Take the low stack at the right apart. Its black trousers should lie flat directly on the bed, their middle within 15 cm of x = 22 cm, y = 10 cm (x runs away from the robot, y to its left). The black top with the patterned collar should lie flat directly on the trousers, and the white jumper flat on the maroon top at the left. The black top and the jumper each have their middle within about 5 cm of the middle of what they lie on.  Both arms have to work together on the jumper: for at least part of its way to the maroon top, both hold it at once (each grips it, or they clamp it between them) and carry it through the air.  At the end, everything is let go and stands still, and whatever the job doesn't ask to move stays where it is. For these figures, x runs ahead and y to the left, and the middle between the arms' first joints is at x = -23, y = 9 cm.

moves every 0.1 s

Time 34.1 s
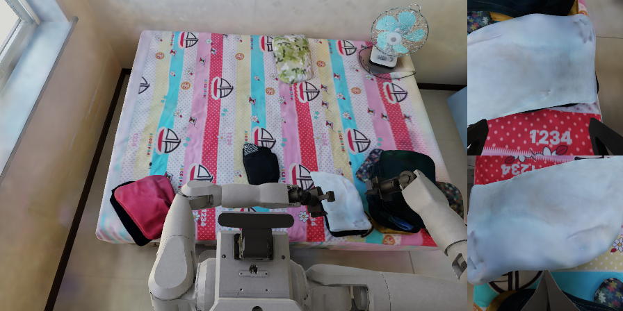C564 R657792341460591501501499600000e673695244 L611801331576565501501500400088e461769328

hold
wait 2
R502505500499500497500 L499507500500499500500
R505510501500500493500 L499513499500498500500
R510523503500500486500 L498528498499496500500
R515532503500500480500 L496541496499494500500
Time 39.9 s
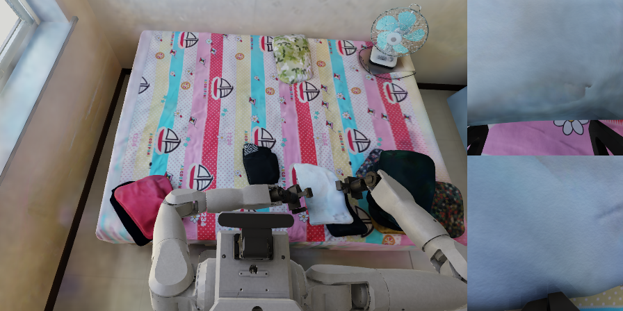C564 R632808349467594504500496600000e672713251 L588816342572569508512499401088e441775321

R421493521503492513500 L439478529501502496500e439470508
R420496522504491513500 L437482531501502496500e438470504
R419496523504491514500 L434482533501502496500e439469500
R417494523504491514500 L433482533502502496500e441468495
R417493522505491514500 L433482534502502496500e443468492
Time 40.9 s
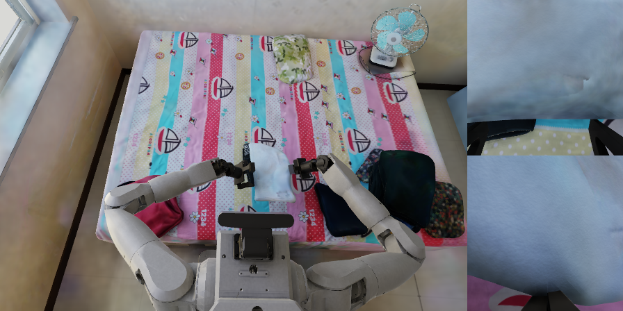C564 R568805374439579508480475595000e654753276 L524809370574568502505498400088e392749314

R421491514508491512500 L440489521502500498500
R421491505509491512500 L440490513
R421492499510490511500 L439490507501501498500
R421493490511490509500 L439492497
R420492484512490509500 L438493491
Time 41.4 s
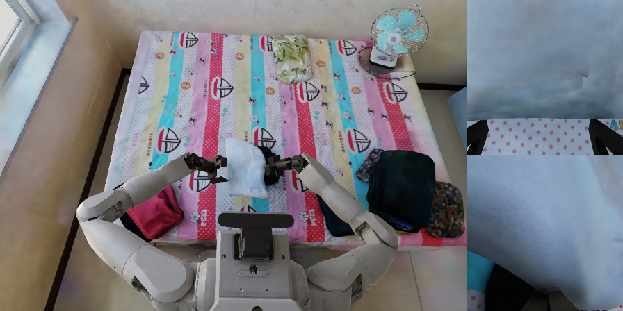C564 R536805378429570512472456585000e641766286 L491807374574567502503499400088e376738301

R420491477512489508500 L438494484
R420491473513489508500 L438494480
R420491472514489508500 L438495478
R420490471514490508500 L438495477
R421490471514490507500 L439496477
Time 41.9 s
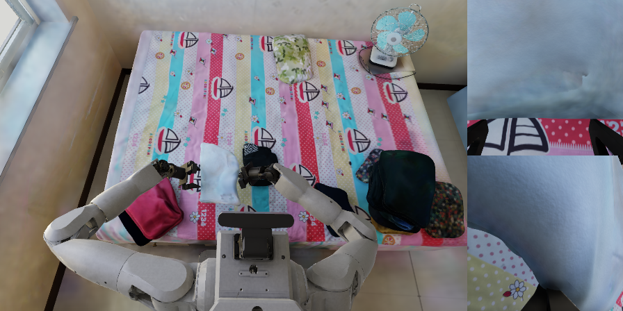C564 R502805369424562517462435567000e627776290 L457806365574567502503500400088e362728281

R421490472514491507500 L440496477
R421489472514491507500 L440496478499500498500
R421487472514491507500 L439496479
R421486474513492507500 L439497479
R422486476512493507500 L440498479500497498500
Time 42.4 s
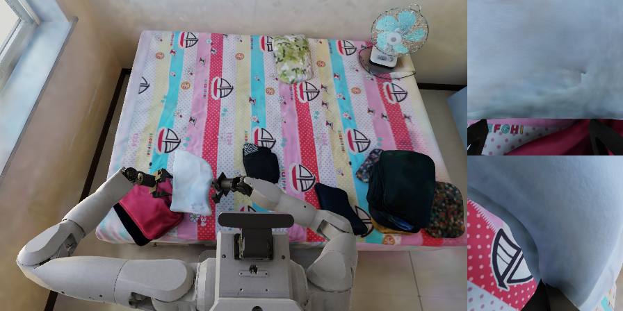C564 R468806358420555521457421544000e607785296 L424805354574568501502500400088e355718263

R423488476510493506500 L441500478500496498500
R423489477509493506500 L441500478499496498500
R423489478506493506500 L441501478499495497500
R423490479504493505500 L442502479500494497500
R428494481503493505500 L447507480500494498500
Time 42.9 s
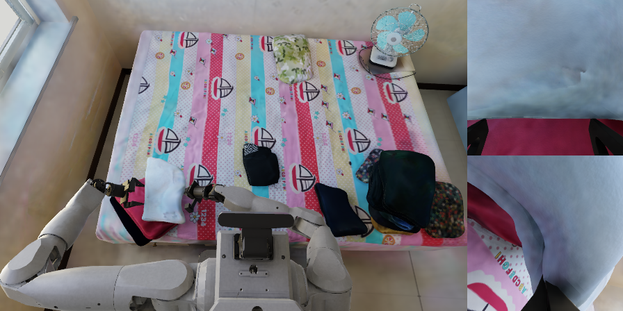C564 R435809349416552519455416531000e583790301 L391806343574567505507500400088e353711251

R432498482501494505500 L451511481499494498500
R443505485500495504500 L462517485499495498500
R452509487501495504500 L470522488500495498500
R465511490501496504500 L482522492500497498500
R473510492501497503500 L491522496500498498500
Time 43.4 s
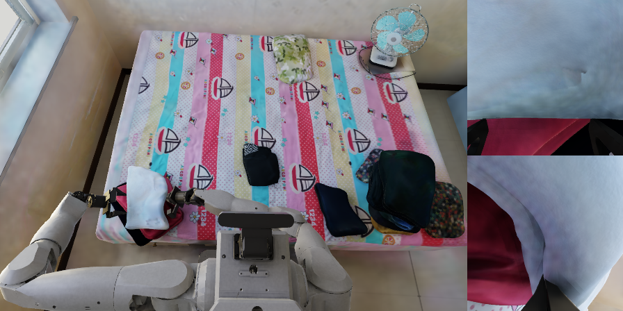C564 R414817344415550514455415527000e564791302 L371815335573568510514499401088e353711249

R484509495500498503500 L501519501
R490509496 L506517502
R500506497 L503511501500499497500
R508504498 L498506500500499497500
R516502500 L491502499
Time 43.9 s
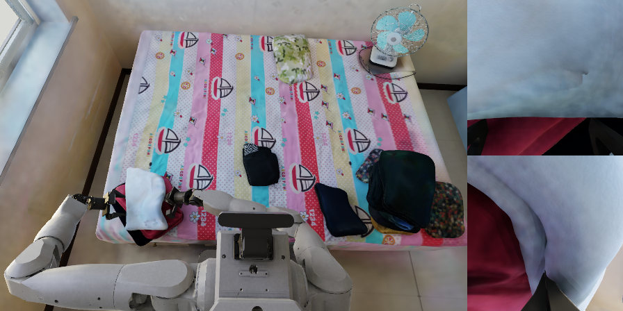C564 R413818344413547512457414526000e563791302 L368820335575566510514500401088e353713251

R522500502 L484499497
R528489507 L482481496
R530480509 L482465495
R530470512 L482450496
R530466513 L482447495
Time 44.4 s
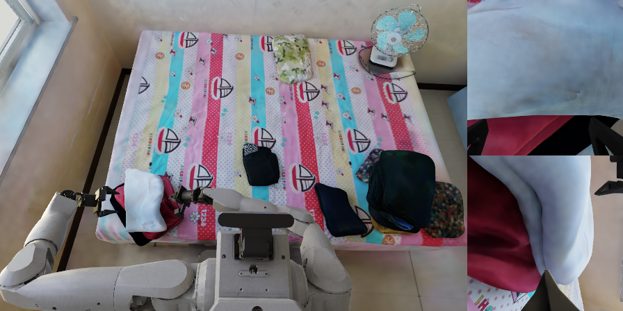C564 R425809343412547510457414527000e574790303 L363805335575565510513500401088e353709248

R524473512 L486460494
R518482510 L490473495e500484490
R510494507 L495488496e500490497
R505501504 L500499492497500500500
R503502504 L499505489496499500500
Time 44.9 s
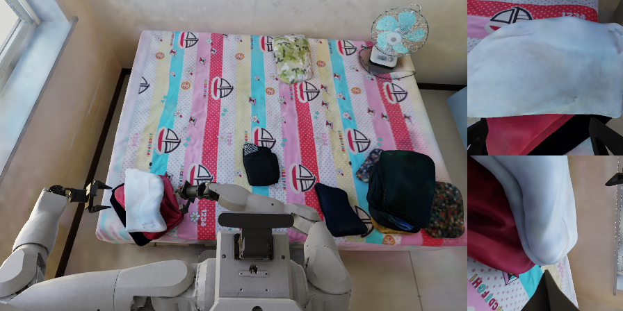C564 R430801346412547511457413526000e580788305 L360794337575565512513503401088e352704244

R503503504 L498506491497499500500
R503503504 L497502495
R502503504 L497501496
R502502504 L497501496
R501501502 L497501497
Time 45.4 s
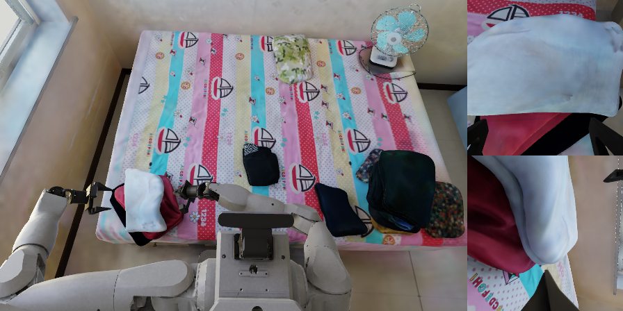C564 R430801346412547511457414526000e580788305 L360794335575565511514502401088e352704243

R501501501 L498501498
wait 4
R509500502500501500500 L508500503
R517499503 L517499506499501500500
R538499507500503499500 L537497515500504499500
R554499511500505500500 L552496522501505499500
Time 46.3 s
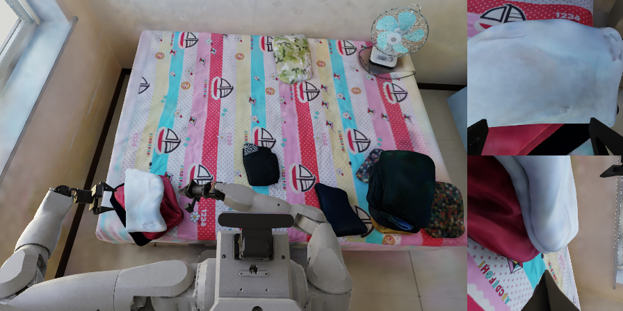C564 R439799348413547514458413527000e588787304 L368795336575566508512498401088e352704244

R565500513500506499500 L563495527501505499500
R566503512499506499500 L568495528501506499500
R542503507499504499500 L542497518501505499500
R540501507497503499500 L542498517501504499500
R545496509495503500500 L551499522501503500500
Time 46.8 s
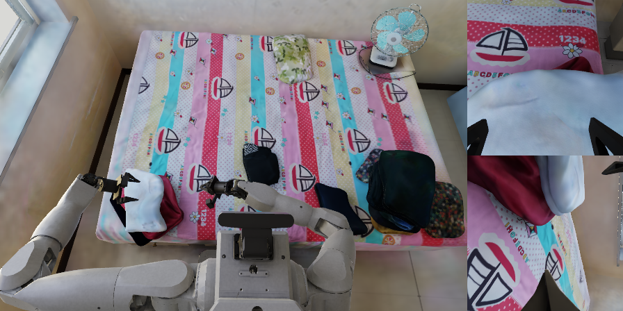C564 R464798353414548519460414533000e609783298 L392794346575566503506498400088e353708250

R555497514493505499500 L566500524501503500500
R559500520491506497500 L574500527501504499500
R552500518488506497500 L572502525501504499500
R547498518486505498500 L569504525
R545497519486505498500 L569504524
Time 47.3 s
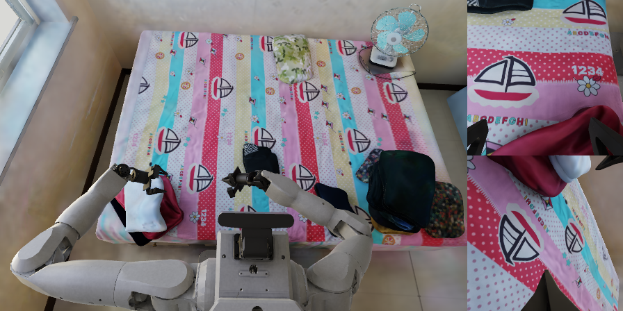C564 R490796361418554517462425554000e626776293 L425797357575566502504498400088e355717262

R545497521486506497500 L570504523501501500500
R547498523486507496500 L570503523
R547496525487508496500 L570503522
R546495525487508496500 L570504523501502500500
R546496523487507496500 L571504523
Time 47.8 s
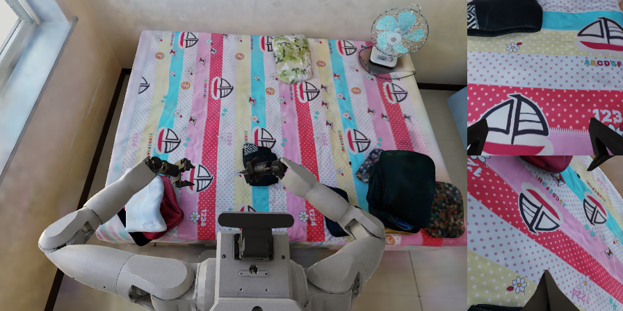C564 R512795371422562511466444576000e635768292 L457800368574568502504498400088e362729280

R547496522487508496500 L572502522
R548496522488508496500 L572502520
R550497516489508495500 L570503514
R552499511490508495500 L569504510501501500500
R555500503491507495500 L569503501
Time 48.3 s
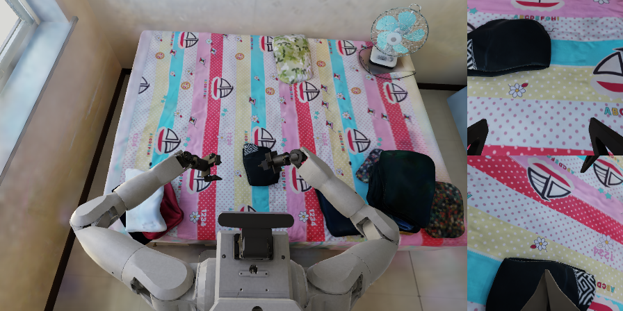C564 R536793378428569507474464590000e644760289 L490802375574568502504500400089e375741298

R558502498492506495500 L570503496
R562504490494505494500 L569504487
R564506484494505494500 L570503480
R567510478494505494500 L570503475
R566509475495504494500 L570505472
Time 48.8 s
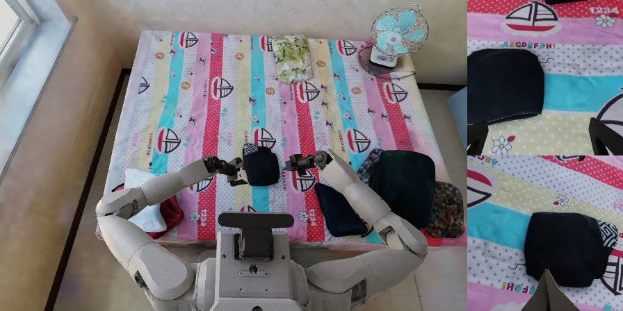C564 R567794372435576506480476595000e658746277 L522805369573568504504501400089e391752310

R566508475495504494500 L570505471e540531516
R567507475495504494500 L570503471e544532515
R567507475495504494500 L570505470
R566507475495505494500 L570502472
R566507475495505494500 L570502473
